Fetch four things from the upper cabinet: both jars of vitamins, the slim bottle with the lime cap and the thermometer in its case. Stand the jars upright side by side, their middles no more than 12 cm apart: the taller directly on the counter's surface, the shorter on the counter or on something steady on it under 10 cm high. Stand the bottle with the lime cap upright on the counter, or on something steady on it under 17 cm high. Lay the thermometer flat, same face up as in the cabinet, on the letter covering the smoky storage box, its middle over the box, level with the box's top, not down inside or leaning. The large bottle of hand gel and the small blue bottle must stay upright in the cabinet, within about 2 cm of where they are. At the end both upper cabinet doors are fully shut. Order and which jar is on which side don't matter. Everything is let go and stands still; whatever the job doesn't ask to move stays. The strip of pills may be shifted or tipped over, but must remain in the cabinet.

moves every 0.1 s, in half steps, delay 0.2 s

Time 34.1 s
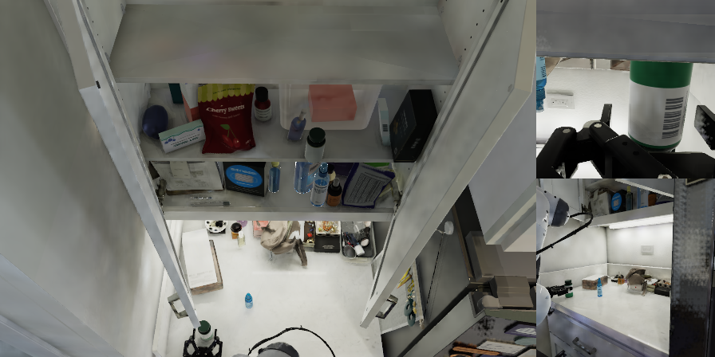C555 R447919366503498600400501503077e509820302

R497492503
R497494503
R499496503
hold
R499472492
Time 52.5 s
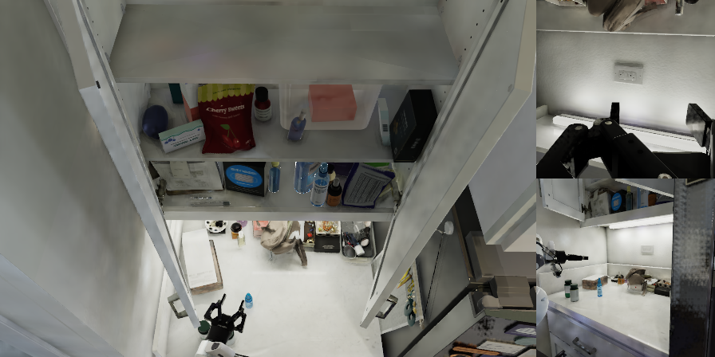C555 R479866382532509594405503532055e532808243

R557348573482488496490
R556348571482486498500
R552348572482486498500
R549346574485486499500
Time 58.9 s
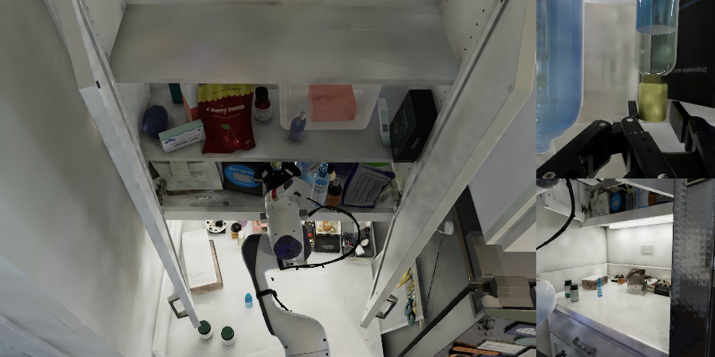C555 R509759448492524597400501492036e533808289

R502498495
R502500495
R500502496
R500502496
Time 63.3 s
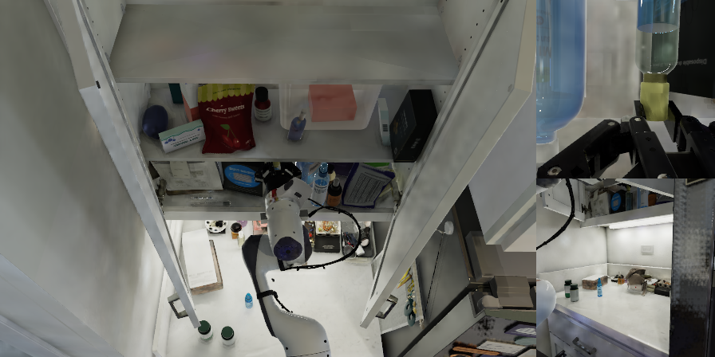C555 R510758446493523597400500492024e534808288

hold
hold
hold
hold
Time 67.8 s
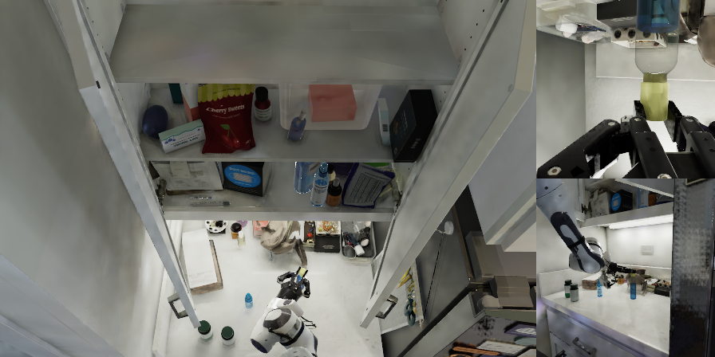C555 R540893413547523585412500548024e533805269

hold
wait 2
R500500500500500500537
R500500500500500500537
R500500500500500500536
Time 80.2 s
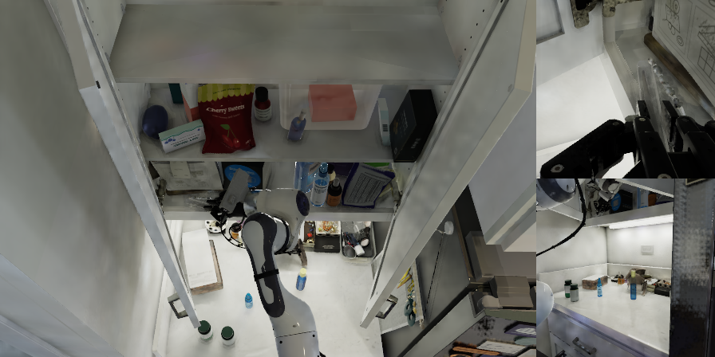C555 R456797427419551528533500595018e529813299

R508496476
R518492451
R524496421
R526502397
R515528401
R502556412
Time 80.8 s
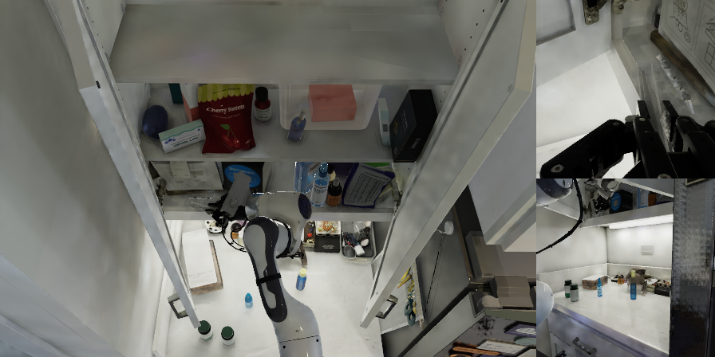C555 R459796420419552528533500595018e531810293

R484604433501498502490
R471640451
R463672464
R459684470504502500490
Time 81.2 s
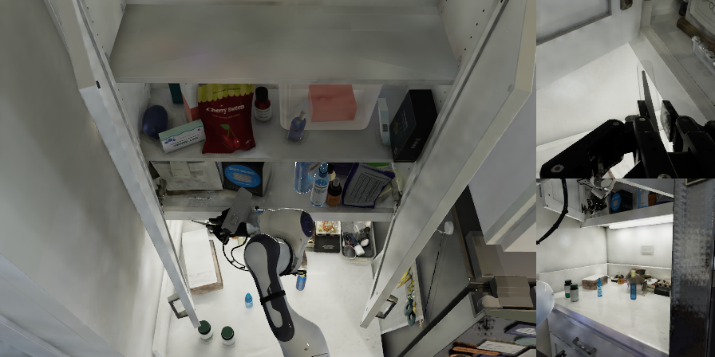C555 R458802411419552527533501595018e536806282

R458686479503508503490
R458682484504512505490
R463678497506516504490
R464674507506518504490
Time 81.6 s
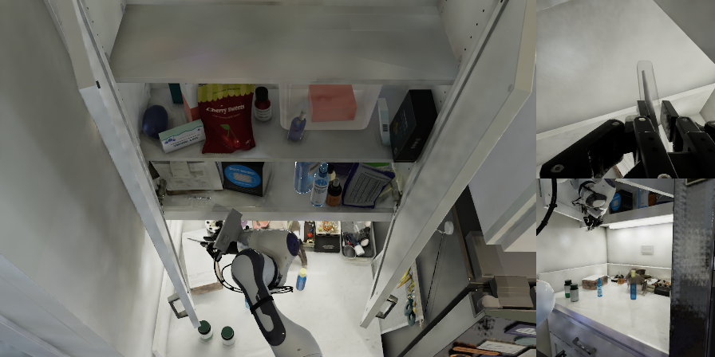C555 R450832408420553529535502594018e536805276

R467670527505520502490
R467670544504520500490
R467668566504518500490
R466668581504516499490
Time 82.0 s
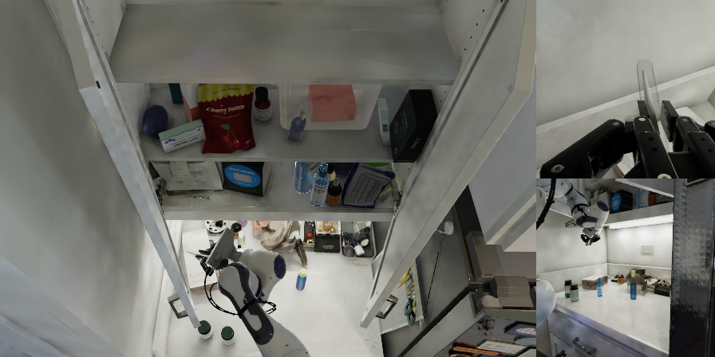C555 R444857410422552536543502590018e533806279

R467664595506514498490
R465660607506514498490
R463648614506514498490
R462642616506512498490
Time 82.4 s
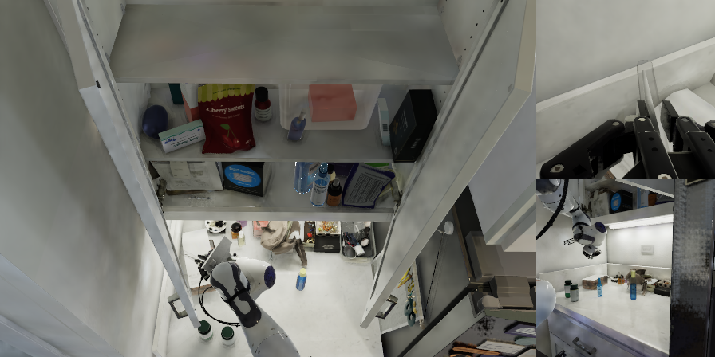C555 R439882418425552540549503587018e524810290

R471638600508510497490
R480636584508508499490
R491614561508506499490
R497592544508504497490
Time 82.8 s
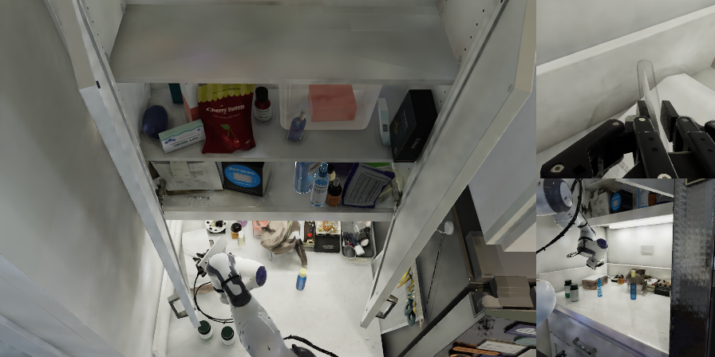C555 R434903429426552543552503585018e515818304

R501554532508504497490
R500522523508504497490
R501504519508504499490
R504500516506504500490
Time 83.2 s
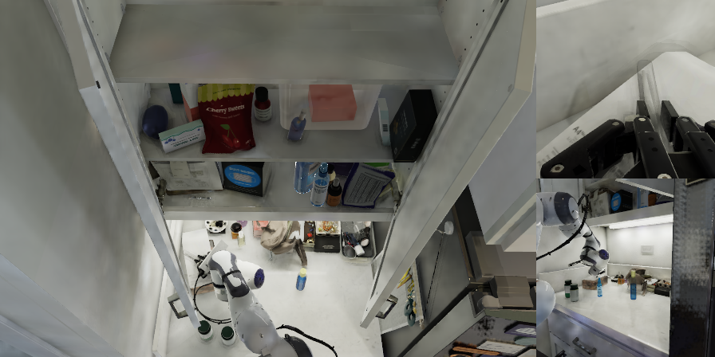C555 R433915433427552544553503585018e511824311

R505502513506504498490
R507506512505504496490
R506506511
R503506508
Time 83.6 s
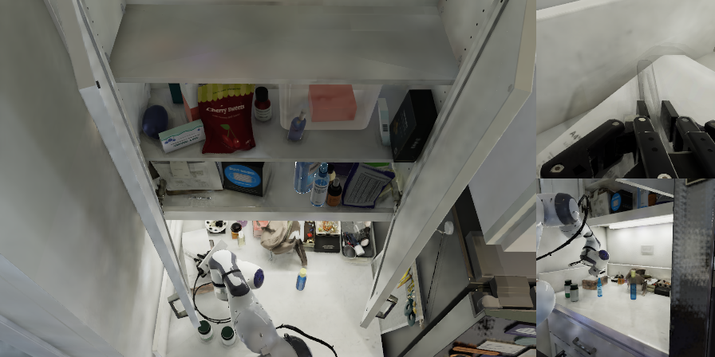C555 R433914434427551545553502585018e511824311

R500506504
R499504503
hold
hold
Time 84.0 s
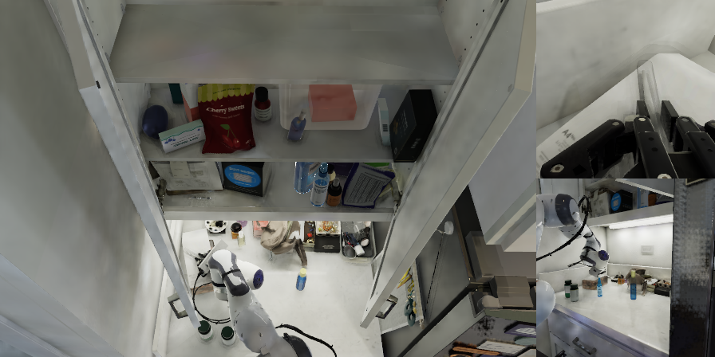C555 R434915435428552546554500584018e511825312

hold
hold
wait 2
R499500498500500500538
R499500498500500500538
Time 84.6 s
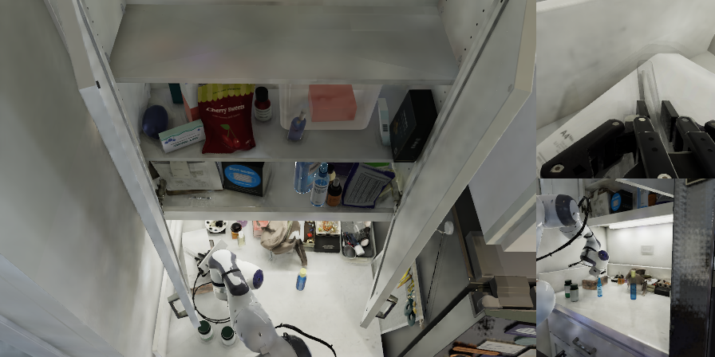C555 R433915435428552546554500584018e511825312

R501500497500500500537
R501500497500500500527
R502500499500500500519
R502500499500500500510
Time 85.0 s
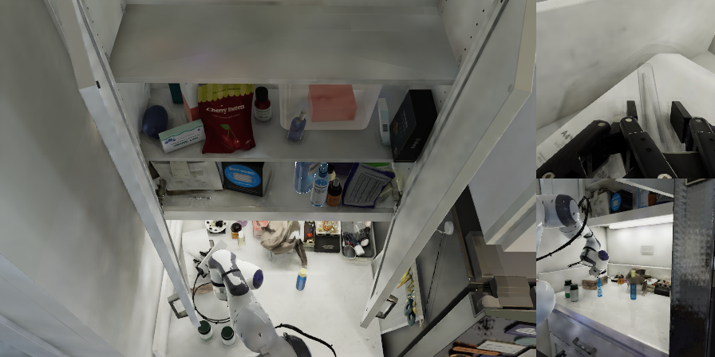C555 R433915435428552546554500584042e511825312

hold
hold
hold
hold
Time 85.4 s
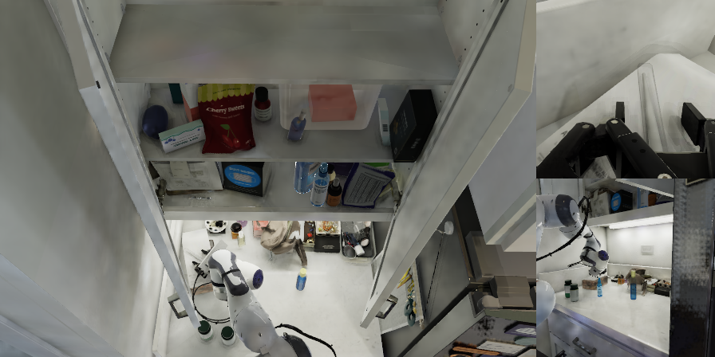C555 R433915435428552547554500584056e511825311

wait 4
R503472497
R504444494
R512416481
R521398465
R544398428499498496500
R563404394497498492500
R579406362498498490500
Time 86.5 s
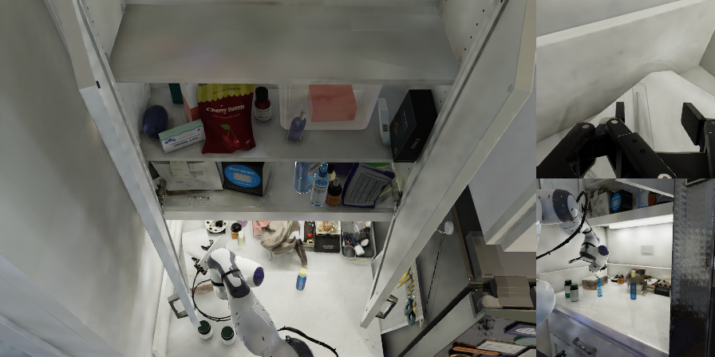C555 R435902434428550548554497584056e515820306

R587404342498498488500
R588402329498498490500
R587400321500500489500
R581402316503500490500
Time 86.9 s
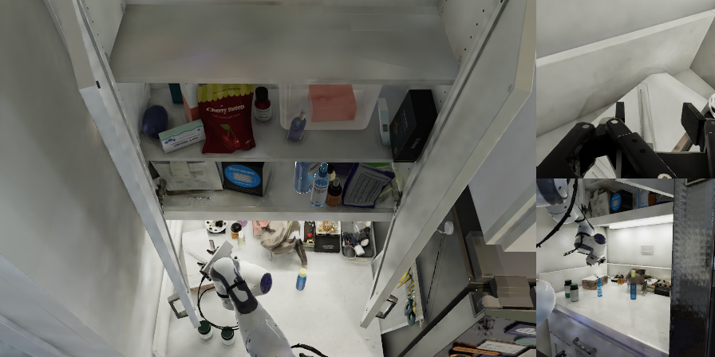C555 R445888420431553549554493584056e525810289

R576404312503500490500
R567404311505500492460
R561406313507502491460
R553408314511506490460
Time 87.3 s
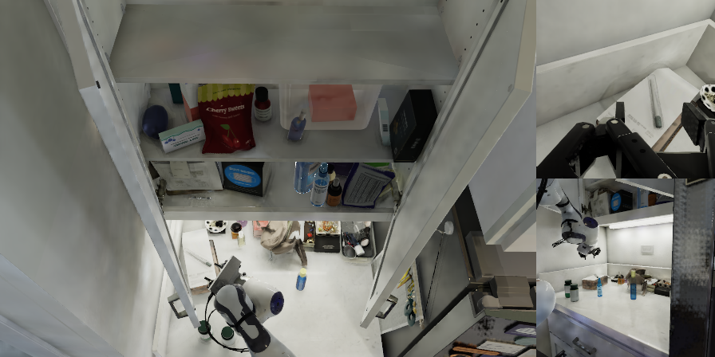C555 R455871397433554551553487584053e539806264

R547410316515508488460
R535414319517510489467
R526418322519512489476
R510424324523514487486
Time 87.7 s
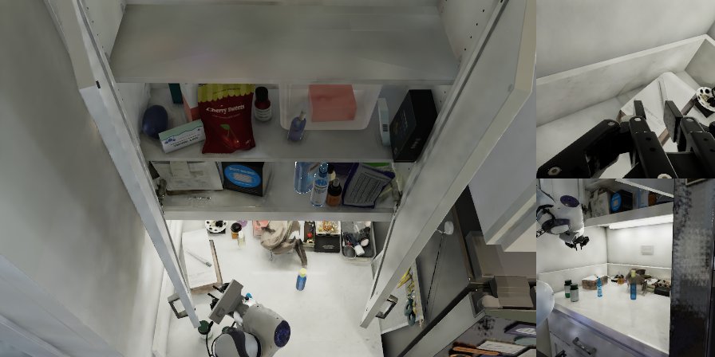C555 R458855373436552556554478581015e549812236

R499428330524518485495
R487422343528524483500e446678313
R482416358530528483500
R476398388535536479500
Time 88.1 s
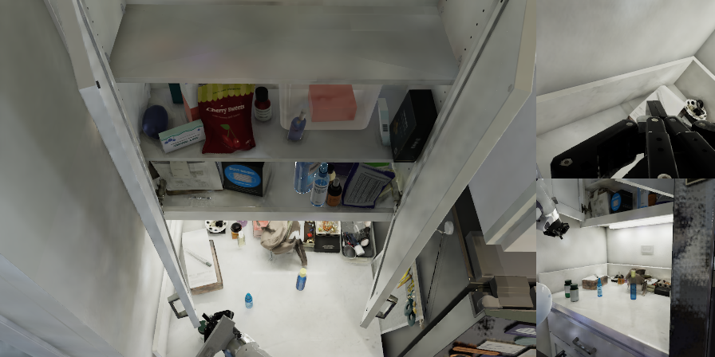C555 R454839347440546566556465575000e549830209

R469382411536542476500
R463364452537550474500
R457352486535554472500
R461366521529552474500
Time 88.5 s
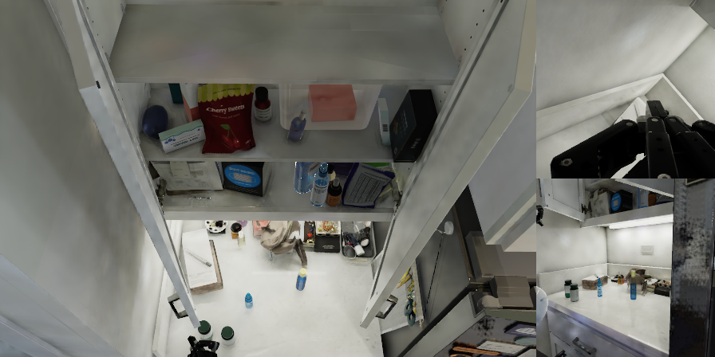C555 R448821329454535582561446558000e536850193

R465382545522548479500e306520540
R478418549512538485500e348510543
R486446543507530489500
R512474534500520494500
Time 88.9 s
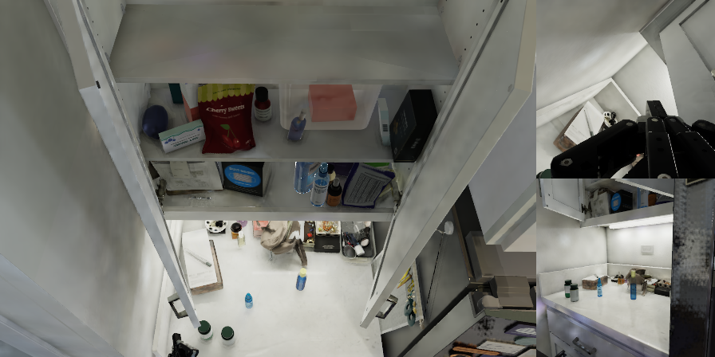C555 R442804330473525593564432537000e517857192

R533492526497512497500
R554502525496508500500
R568506528496506500500e506496500
R592508543494506502500e514490497
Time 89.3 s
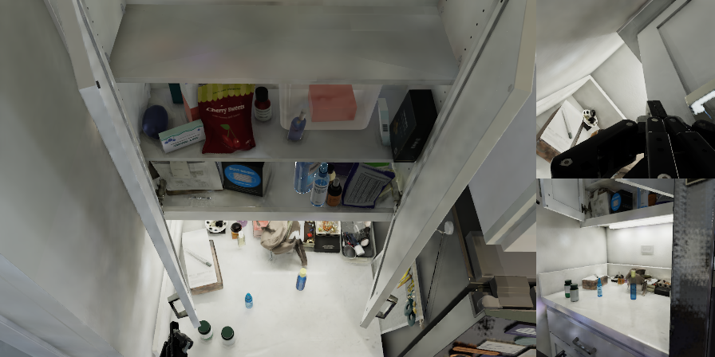C555 R443798335482522596565430529000e506858195

R610510551496506506500
R622510564496504512500
R633512577497502514500
R628514587495502517500
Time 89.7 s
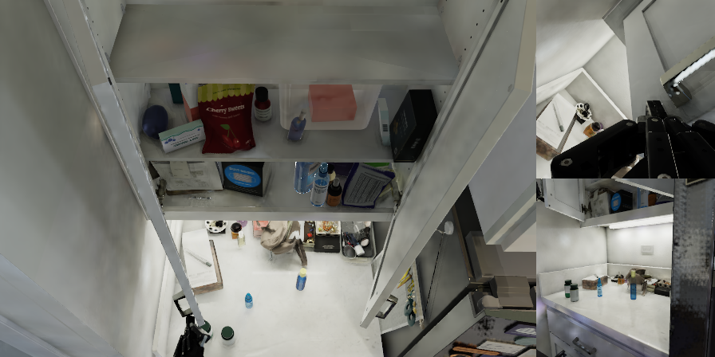C555 R457797341484523596568432528000e508856195

R621516596495500517500
R609516605494498517500
R600514610494498517500
R589512621493498515500
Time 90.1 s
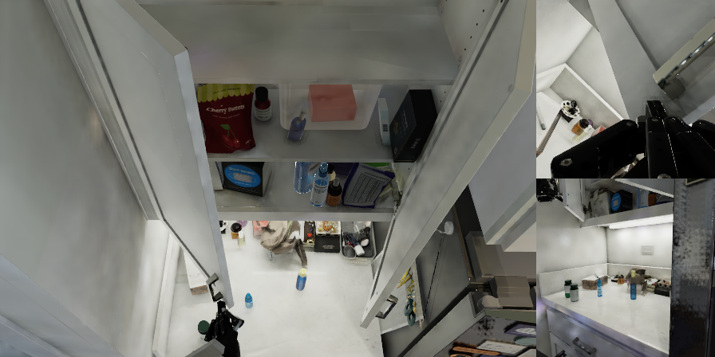C555 R477797352484521596575439526000e511850197

R582510625493498515500
R573508633494498517500
R566508640494496517500
R556504646494496517500
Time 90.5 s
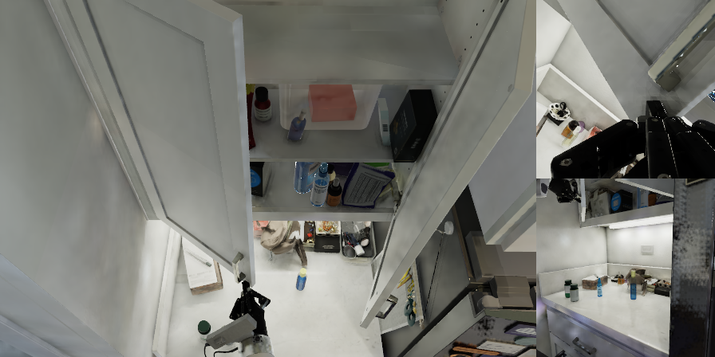C555 R491798366483521596579445526000e515839203

R548498653495494517500
R535494660496494518500
R529494664496496518500
R518494660494496519500
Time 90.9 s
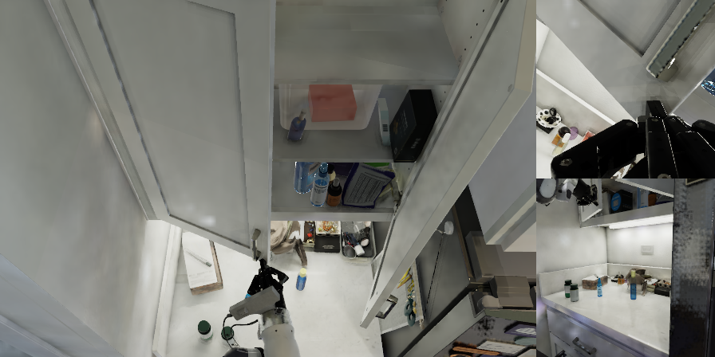C555 R502800384482521596584452526000e522824215

R512492653497496520500
R504490633497496516500
R497488614499496513500
R492486577500496506500
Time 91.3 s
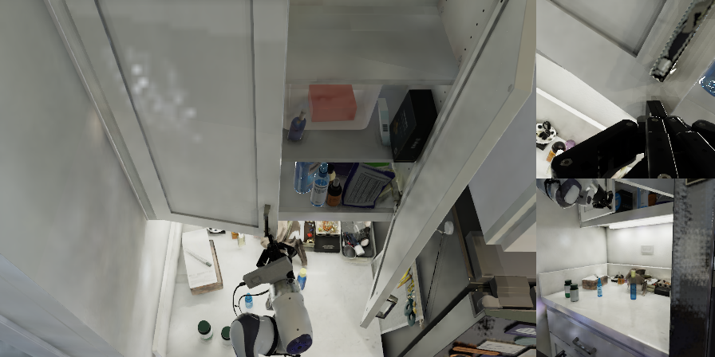C555 R508801406480521596588462527000e528811235

R489486547
R488486526
R490486512
R490488508
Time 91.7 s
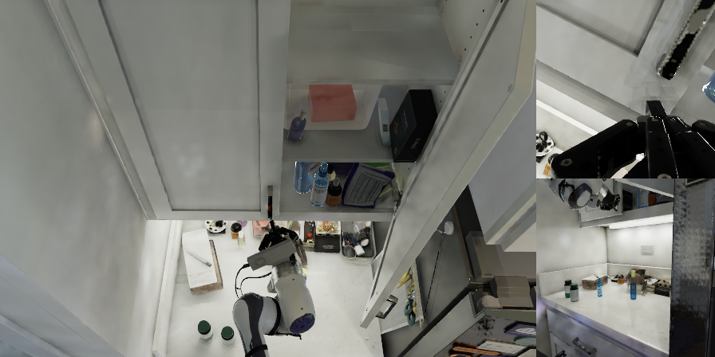C555 R508800415479521595589464528000e531807245

R493492509
R495496508
R496500508
R498500507
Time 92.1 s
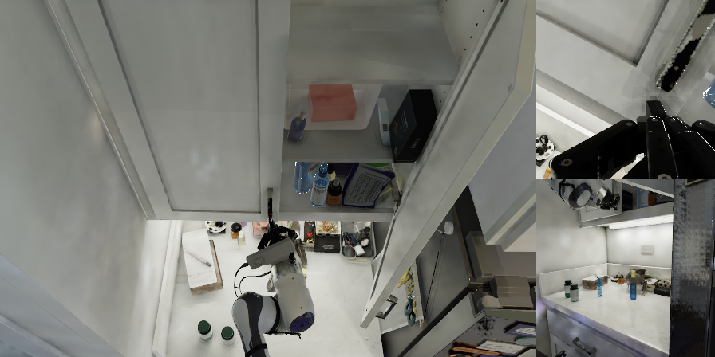C555 R507799415478520595589464528000e531807246

hold
hold
hold
hold
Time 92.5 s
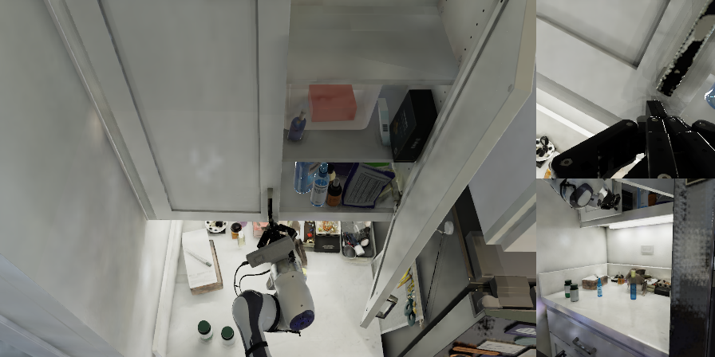C555 R507799416477520595589465529000e531807247

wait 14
R499504498
R501504502
R500504506
R501504508
R500504513
R499504515
R501504519
R499502522
R500500523
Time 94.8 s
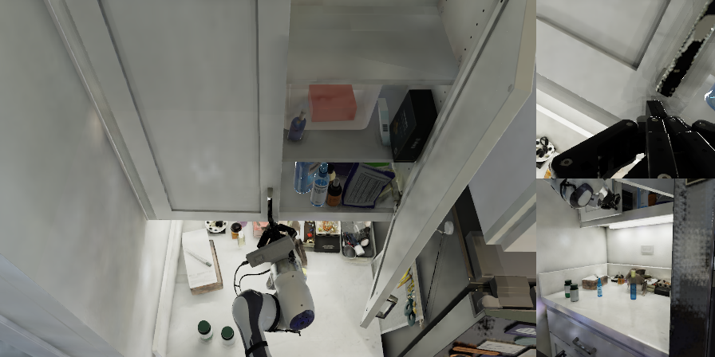C555 R507799416477520595589465529000e531807247

R501496525
R500494528
R500494528
R500494530
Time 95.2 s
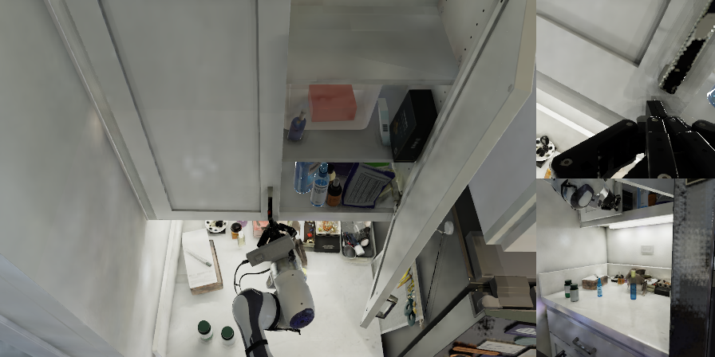C555 R507800417477521595589465529000e531807248

R502494529
R502494529
R500500500
hold
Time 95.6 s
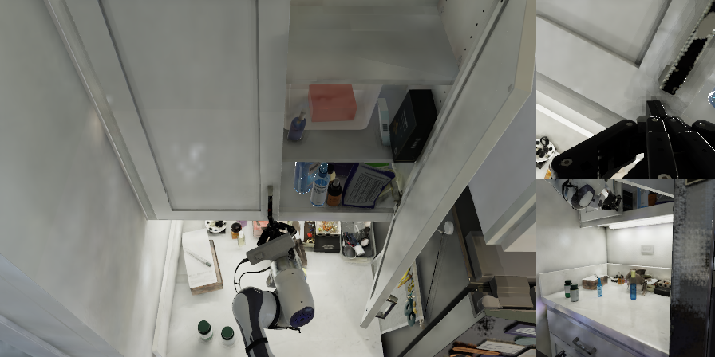C555 R507799418477521595589465529000e531807247

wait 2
R507494474
R515486448
R530480408500504500500
R543478375
R564482344499508503500
R579488328500510504500
R589496320498512505500
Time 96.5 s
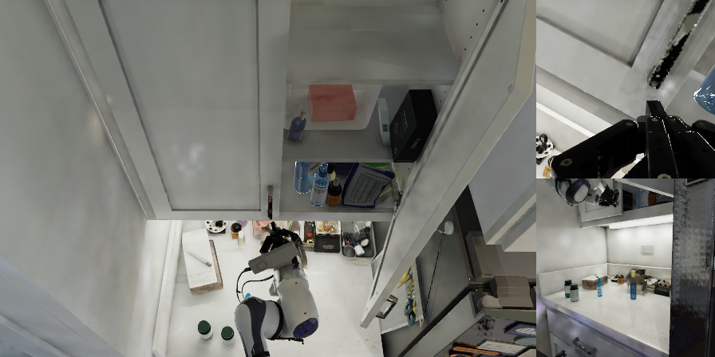C555 R511794405478519596589463528000e530811235

R593502319498512505500
R596506322497514503500
R598508327497514503500
R600510331497514503500
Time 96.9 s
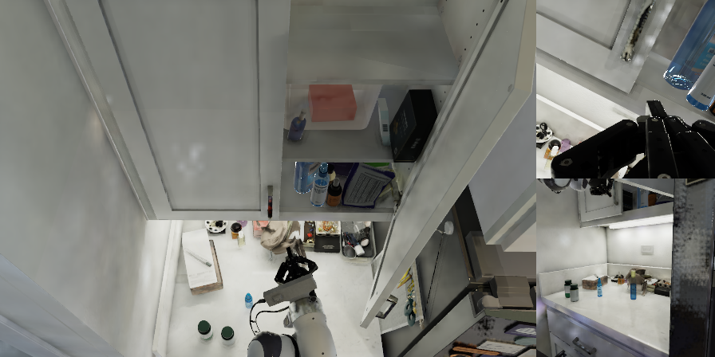C555 R522790384481518597590464524000e527822216

R602510337498514505500
R605510340498516505500
R607510345498516505500
R612512352498516505500
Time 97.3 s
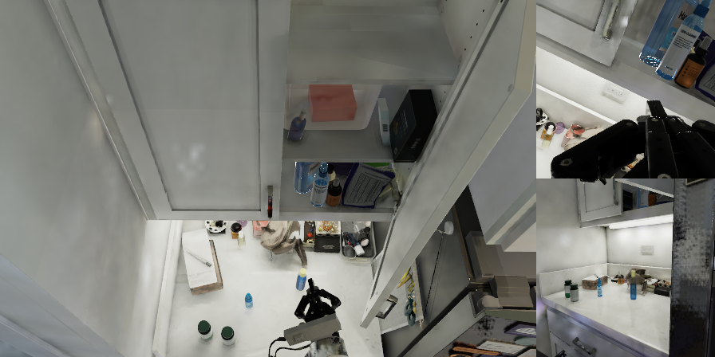C555 R539788356486517598591464520000e521842199

R618512356498516507500
R628518372498516507500e455570482
R634522384498516507500e459548494
R635528420496514506500
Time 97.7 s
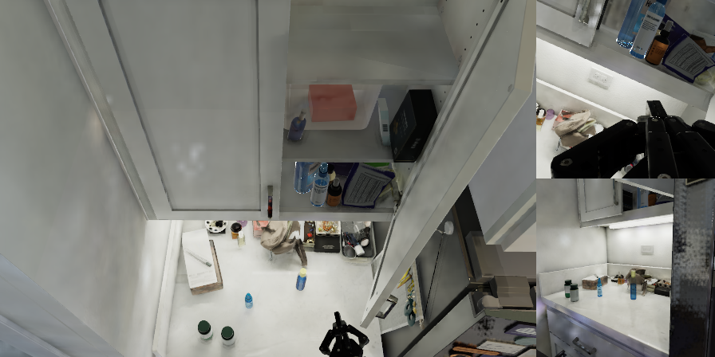C555 R555788334491515598593466514000e516855192

R632532453495514504500
R620538503493510505500
R611542540493508505500
R593542566491508505500e524426523
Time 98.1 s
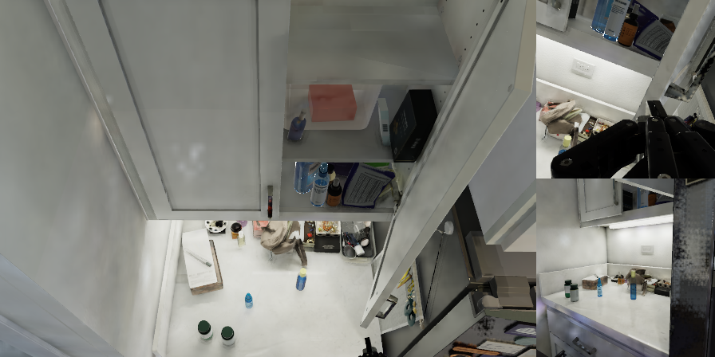C555 R573792323496514599595469509000e515860191

R578536580492508503500e529422526
R558524570494506502500
R543514554497506503500
R513504542
